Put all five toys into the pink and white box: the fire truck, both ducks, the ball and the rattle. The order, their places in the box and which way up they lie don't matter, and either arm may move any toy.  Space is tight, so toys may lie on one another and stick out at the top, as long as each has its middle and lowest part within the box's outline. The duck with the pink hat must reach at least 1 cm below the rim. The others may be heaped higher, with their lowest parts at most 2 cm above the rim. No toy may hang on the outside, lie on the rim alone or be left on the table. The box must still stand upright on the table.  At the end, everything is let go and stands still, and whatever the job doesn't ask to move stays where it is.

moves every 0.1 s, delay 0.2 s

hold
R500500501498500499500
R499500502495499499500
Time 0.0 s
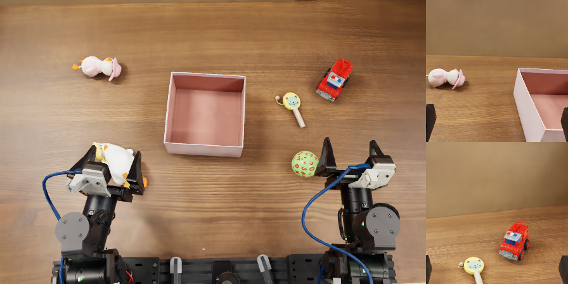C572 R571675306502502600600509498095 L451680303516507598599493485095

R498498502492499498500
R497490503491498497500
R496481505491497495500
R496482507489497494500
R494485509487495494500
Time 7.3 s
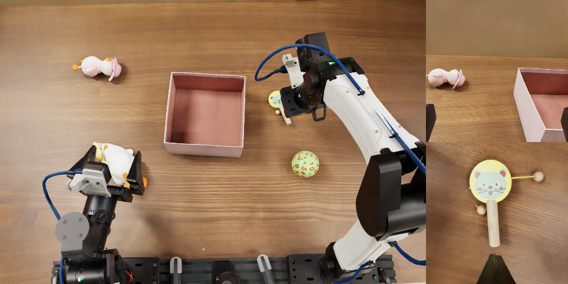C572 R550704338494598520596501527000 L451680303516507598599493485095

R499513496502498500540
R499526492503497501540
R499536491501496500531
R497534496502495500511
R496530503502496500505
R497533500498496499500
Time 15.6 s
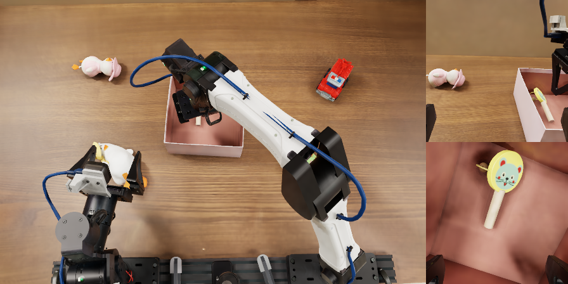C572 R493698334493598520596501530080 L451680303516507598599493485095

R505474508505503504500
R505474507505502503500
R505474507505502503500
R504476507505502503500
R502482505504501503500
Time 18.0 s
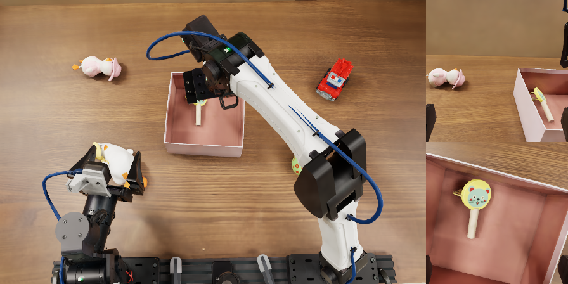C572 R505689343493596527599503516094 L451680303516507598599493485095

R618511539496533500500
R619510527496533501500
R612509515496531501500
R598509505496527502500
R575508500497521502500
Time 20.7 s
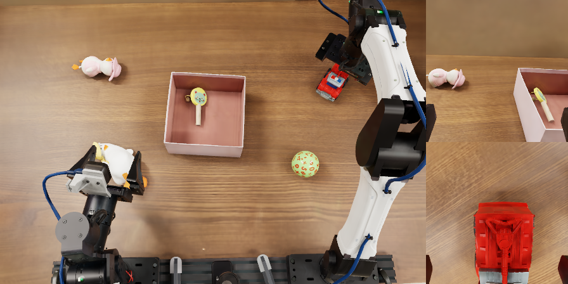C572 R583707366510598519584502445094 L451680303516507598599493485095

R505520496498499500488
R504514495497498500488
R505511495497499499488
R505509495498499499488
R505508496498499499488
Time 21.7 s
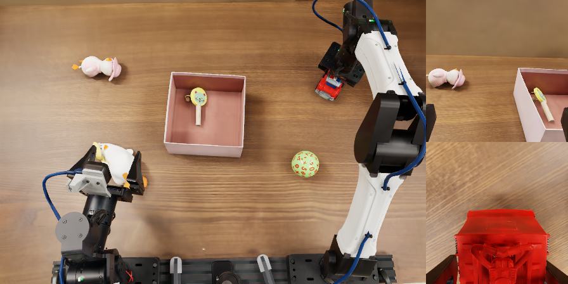C572 R583715366509598517585501447054 L451680303516507598599493485095

R501501499500500500488
R501501500500500500494
R501501499500500500494
R500486499500499500494
R499472498499499500504
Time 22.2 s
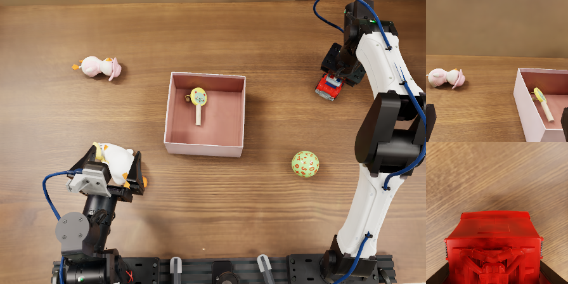C572 R584715366509598517585501447048 L451680303516507598599493485095

R494450498500493500500
R490431506504489499500
R485428509507486499500
R480431508508486500500
R481449506507489500500
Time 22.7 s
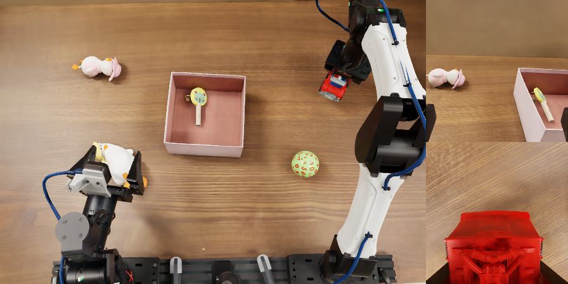C572 R583706362509599510588497452048 L451680303516507598599493485095

R483463508508492500500
R488473507507495501500
R490475505506497501500
R491475505507498501500
R491476505507498501500
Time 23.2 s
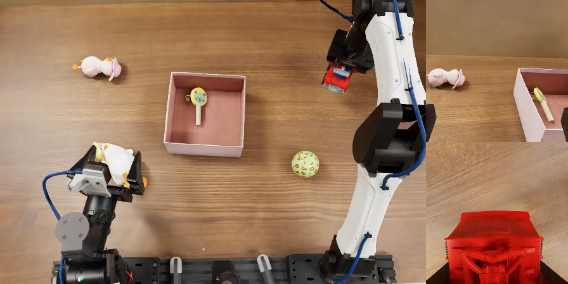C572 R581697362508599511592497460048 L451680303516507598599493485095

R492478503506499501500
R493479503506499500500
R497482503505500500500
R499489501
R501498500
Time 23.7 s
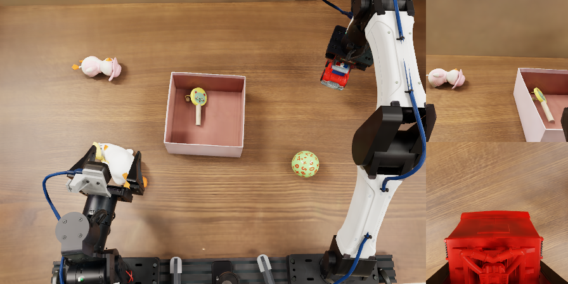C572 R579692363508599515592499462048 L451680303516507598599493485095

R501503499
R501504499
R501504499
R501504499
R501504499
R501504499
R500504499
R501504499
R500504499
R486500496499498499500
R472495493500495497500
R474496493500495498500
R470488492502495497500
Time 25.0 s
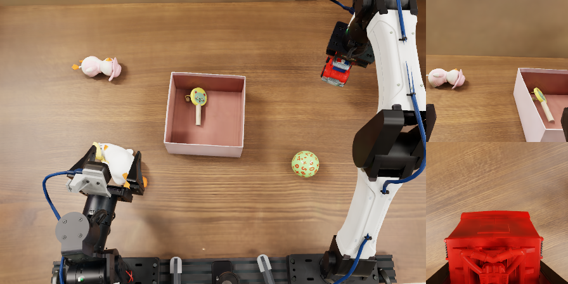C572 R577690363507598517593499462048 L451680303516507598599493485095

R471483491504496495500
R467481490505495494500
R475485494504496495500
R475486494504496495500
R474487493504496494500
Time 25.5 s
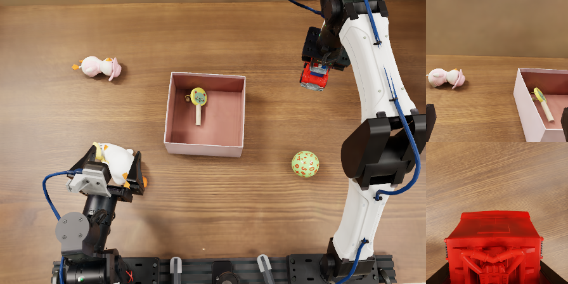C572 R562687359508598518596498471048 L451680303516507598599493485095

R469485491505496494500
R475486492504497495500
R476486492504497495500
R475487491505497494500
R470484490506496494500
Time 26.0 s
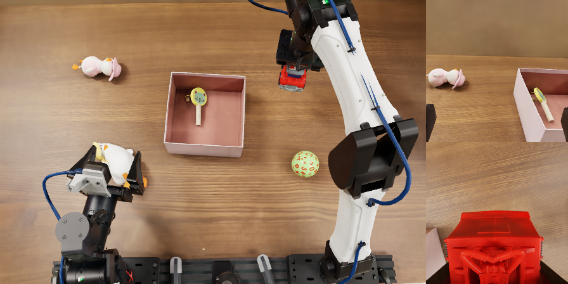C572 R548684357509597522598495479048 L451680303516507598599493485095

R476485492505496495500
R477486492505497496500
R475486493506497495500
R468483493507496495500
R475484495507496496500
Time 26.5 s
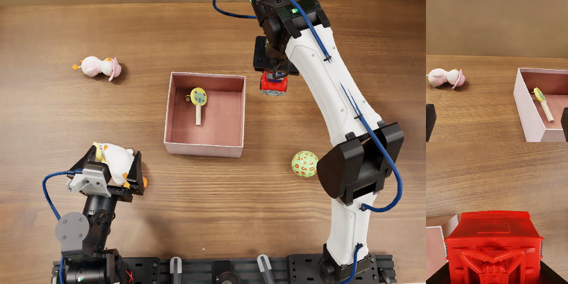C572 R536682353512596526599492485048 L451680303516507598599493485095

R474485497507497496500
R473489497506497495500
R466489497506496494500
R473498499504497495500
R474515500502498495500
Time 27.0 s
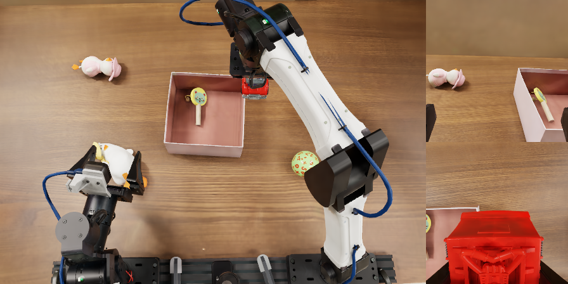C572 R522676348512594532599490493048 L451680303516507598599493485095

R475524500501499495500
R470528500501499495500
R472538500499499495500
R480546502498501494500
R489550503497502494500
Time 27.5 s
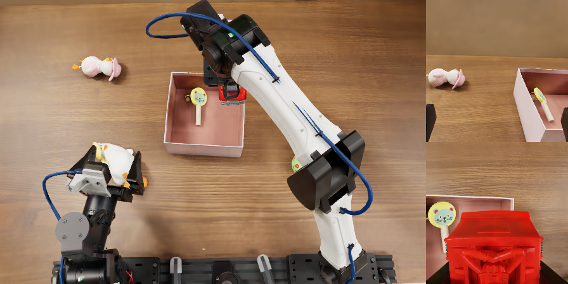C572 R509679345512593534599488498048 L451680303516507598599493485095

R496556502494502492500
R498559501493501491500
R499552500494500492500
R501549499494500492500
R501547499495500493500
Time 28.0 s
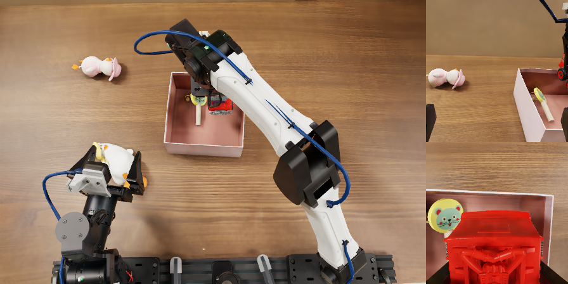C572 R504695346515594529599485498048 L451680303516507598599493485095

R500545500495500493500
R502543498495500493500
R502532498496499494523
R501521499498499496523
R501516499499499496513
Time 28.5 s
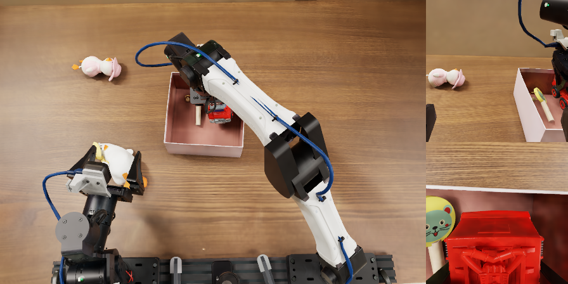C572 R504708346520595524598480499052 L451680303516507598599493485095

R501516499498499496500
R501516499498499496500
R501516499498499496500
R502501499499499497500
R503483499501499499500
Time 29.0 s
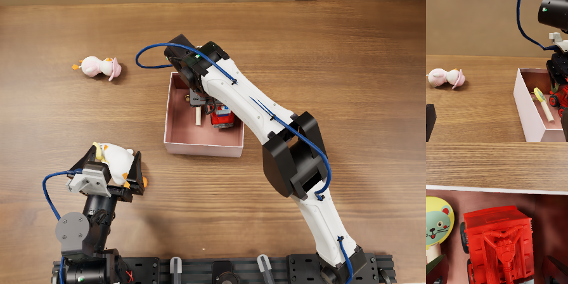C572 R504710345520595523598479499069 L451680303516507598599493485095

R506459499505499505500
R509440500509499511500
R515430497511499513525
R516430497512499515525
R515453498507499510512
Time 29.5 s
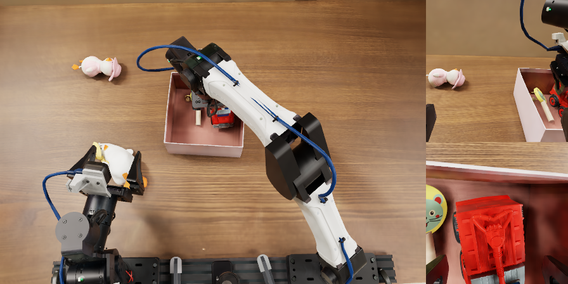C572 R506705343519595524598480500076 L451680303516507598599493485095

R511477498502499505500
R505493498
R504496498
R504494499
R503492501
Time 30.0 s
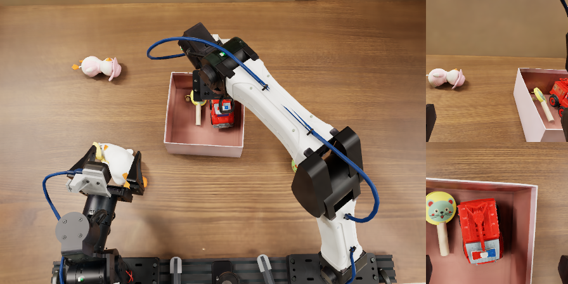C572 R509692343510594532599489499094 L451680303516507598599493485095

R503490501
R501491501
R500493500
hold
hold
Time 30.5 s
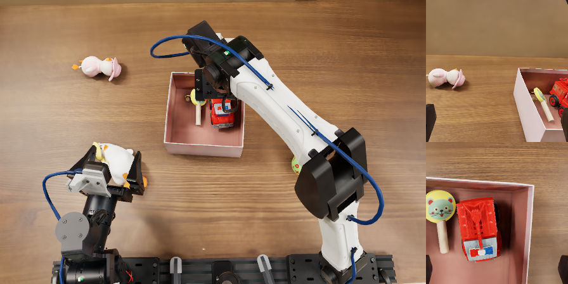C572 R510690343509594532600491499094 L451680303516507598599493485095

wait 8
R512498496502501503500 L498502506496498497491
R524495492504502506500 L496504513493496494491
R536487488506502509500 L494507518489494492500
R539479488508501510500 L493503519489493490500
R535480487508500510500 L492496519491492490500
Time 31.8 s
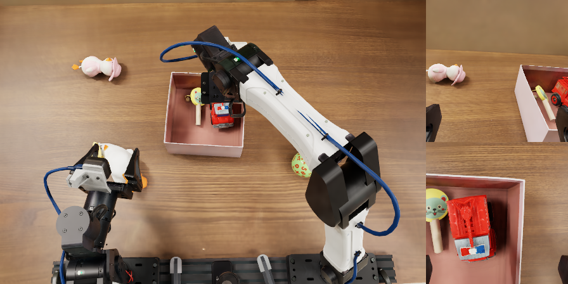C572 R514691341506594534600495497094 L450682305515513598599489487087

R534485486507499509500 L491494520492491490500
R534489485507498508500 L492493521492490491500
R533490485508498507500 L492493521493490491500
R533489485509497506500 L491492522493490491500
R533489485510497506500 L490493523493489491500
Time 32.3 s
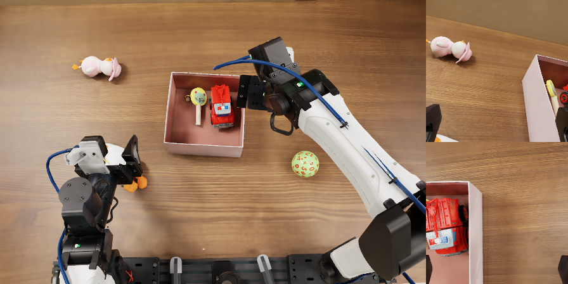C572 R531683336495588547599509494094 L448686312508529595597477499087

R532490486509497505500 L492493523494490491500
R530490487509497504500 L491495526491488491500
R528491488510496504500 L490497529489486490500
R517495492506496502500 L489498533488484490500
R505499495502495501500 L488499533488482491500
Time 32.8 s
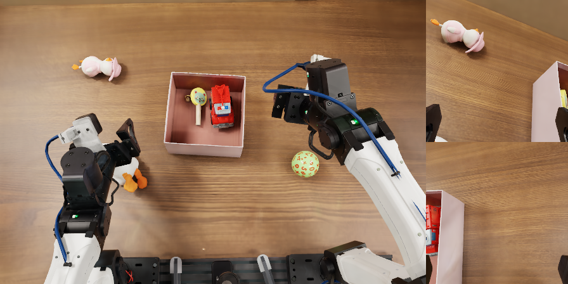C572 R548678331490579560598518494094 L445688321500544590594468515087

R496502499500495500500 L487499534489481492500
R496504500499497500500 L487498535489481493500
R497503501 L487500536489480494500
R498502501 L487501536489480495500
R498502501 L487501537490479496500
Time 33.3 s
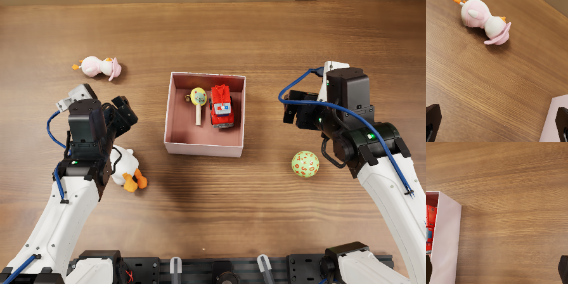C572 R551677329487576563598519497094 L440693333489565575585466542087

R498503501 L486502537490478497500
R499502501 L486502539490478499500
R500503500 L486503539491478501500
R500503500 L486503540491478503500
R500502500 L486503539492478504500
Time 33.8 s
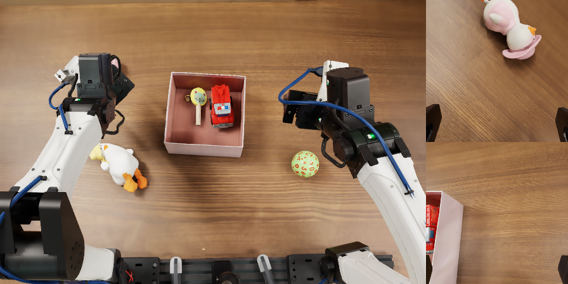C572 R550676329486576563598519498094 L435697347476580554570476567087

R500502500 L489500529497484504500
L490500526498486505500
L492500522496487506500
L493502525497488506500
L494504520498489505500
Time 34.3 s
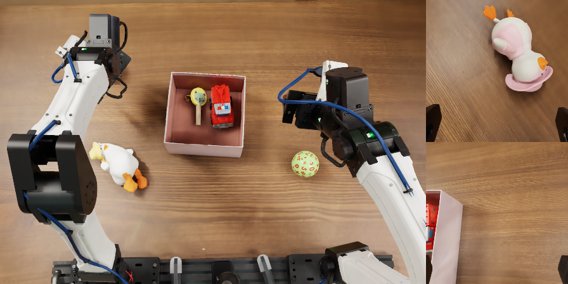C572 R550677329486577563598519498094 L431699358464586536555489583087

L495502513499492504500
L496500512500493505500
L496500511499494505500
L497502512499495505500
L497504511499495505500
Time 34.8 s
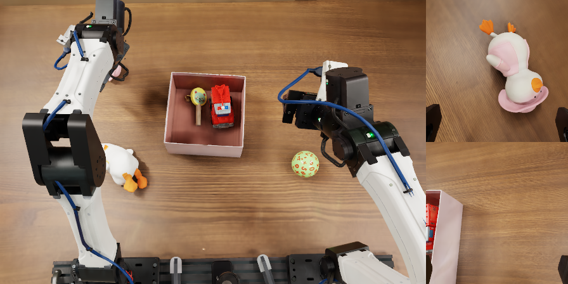C572 R550677329486577563598519498094 L429701364457586527546495588087

L497503511498495505500
L497503511498495505500
L498502509500496504500
L500502506501497503500
L501501503500498503500
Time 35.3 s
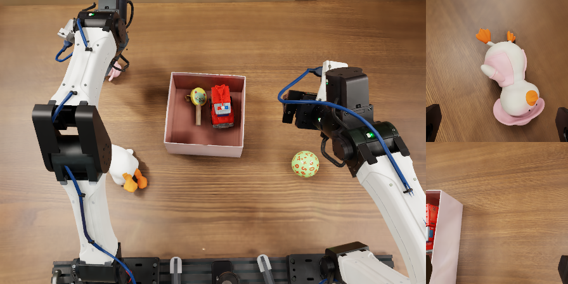C572 R550677329486577563598519498094 L428701367454586522542499591087

L501501503500499503500
L501502503500499503500
L501503502
L501503501
L500501501
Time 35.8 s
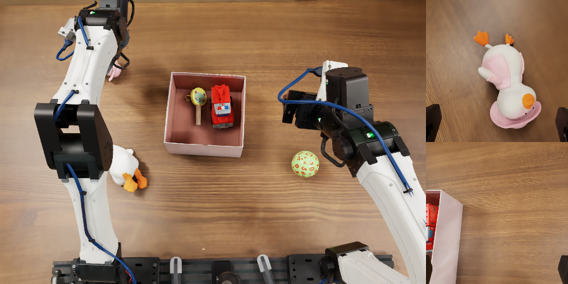C572 R550677329486577563598519498094 L428701368452585522541499591087

hold
hold
hold
hold
hold
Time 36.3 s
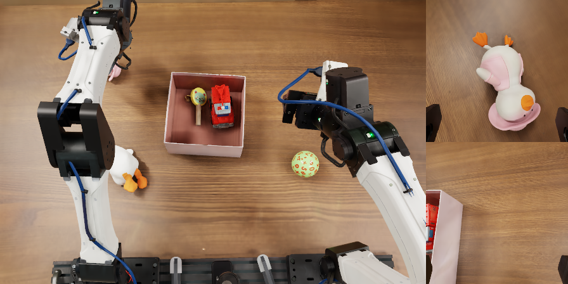C572 R550677329486577563598519498094 L428702369451584522540500592087

L493512505
L487524510
L480535512499502500500
L476539510
L474536505497502500500
L476536500495502499500
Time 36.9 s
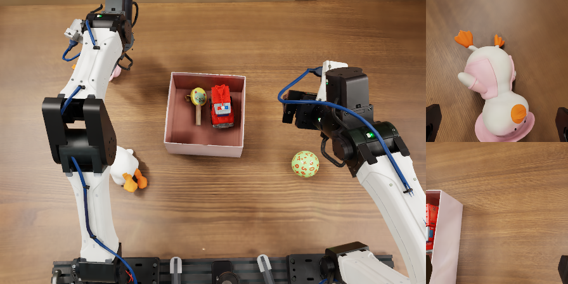C572 R550677329486577563598519498094 L426708373450583525540497591087

L483533496495502499494
L486529496495502498494
L491521494495502498488
L493516494496501498488
L494511495498501498488
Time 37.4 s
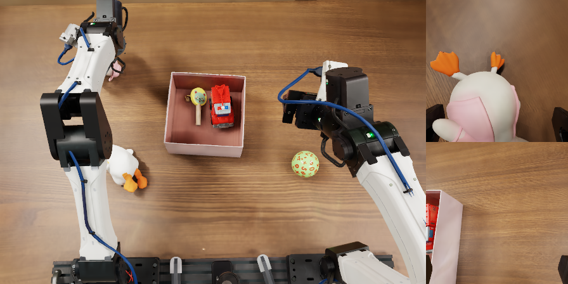C572 R550677329486577563598519498094 L419717376450583524541498591079

L495509496498501498488
L495509495498501498488
L496509494497501498488
L497508495498501498488
L499506496498501499488
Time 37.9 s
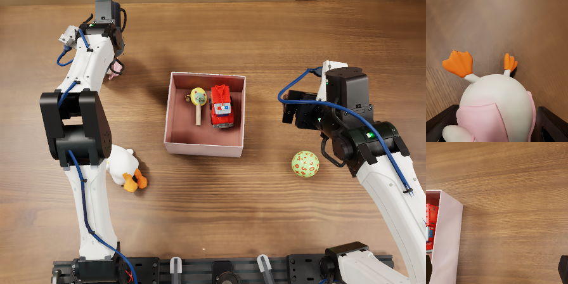C572 R550677329486577563598519498094 L418719376450583524541499591056

L499505497498501499488
L500504497498501499488
L499504496498501499488
L499503496498500499488
L500503496498500499494
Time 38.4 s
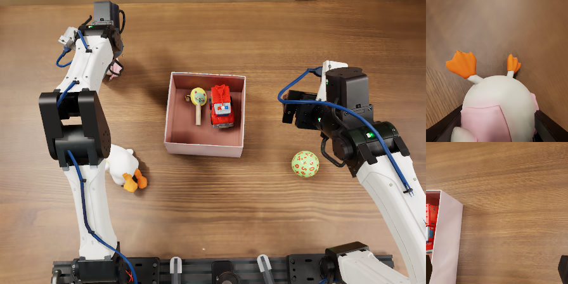C572 R550677329486577563598519498094 L418720376450584524541499591046

L500503497498500500494
L500488497498501500494
L501474496498502500504
L506453494496506499500
L510435495495511499500
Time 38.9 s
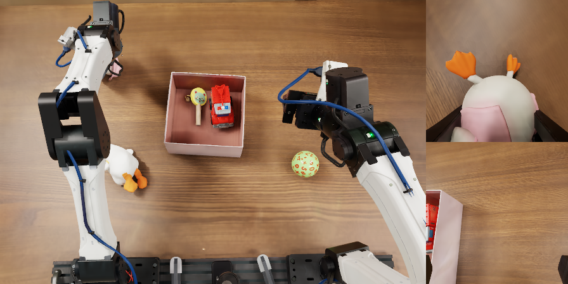C572 R550677329486577563598519498094 L418719375451584523542500591046

L514424503501512498500
L511430516509509500500
L513427517512508501500
L510440514511505502500
L506449515512503502500
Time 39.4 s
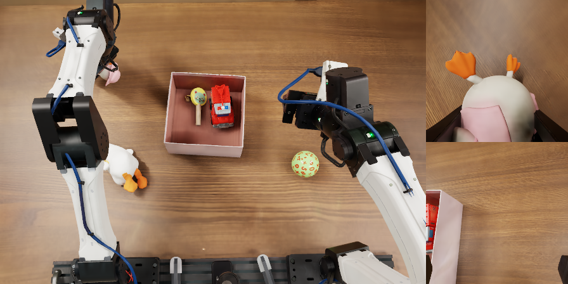C572 R550677329486577563598519498094 L421710367458590512553514584046

L506455516513501503500
L505457515512501503500
L505457515512500503500
L505457516513500503500
L504463513511500503500
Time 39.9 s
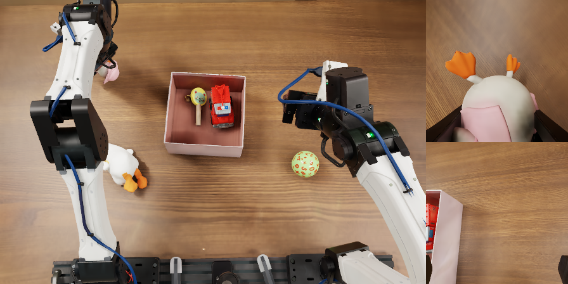C572 R550677329486577563598519498094 L421706367459590513556514582046

L503475508508500503500
L500489505504499502500
L499500502
L498505500
L499507499
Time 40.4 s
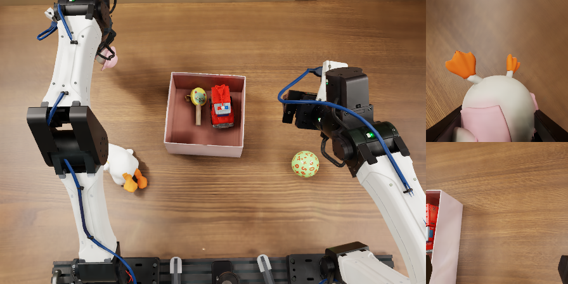C572 R550677329486577563598519498094 L423694371457588523557506582046

L500507499
L500507499
L500507499
L500507499
L500507499
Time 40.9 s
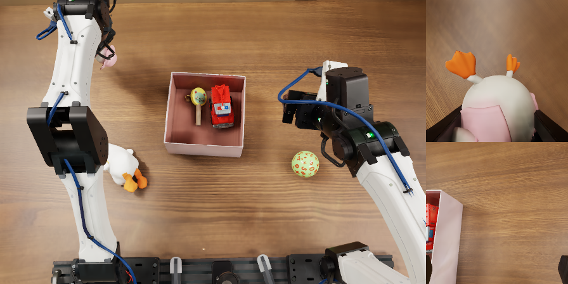C572 R550677329486577563598519498094 L422694371457587523556506583046

L500507499
L500506499
L505505496496505499500
L510504493493510499500
L517503489490517498500
L524501485488523497500
L528495483488526496500
L529485483489528496500
L528477484492528495500
L527477484493529495500
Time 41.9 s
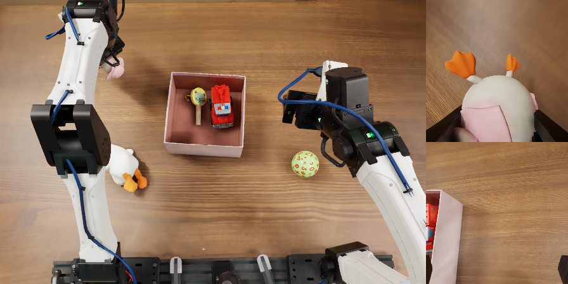C572 R550677329486577563598519498094 L428699367462591518571516569046

L527480483492529495500
L528483482491529495500
L529485482492529495500
L529484482493530494500
L529483481493530494500
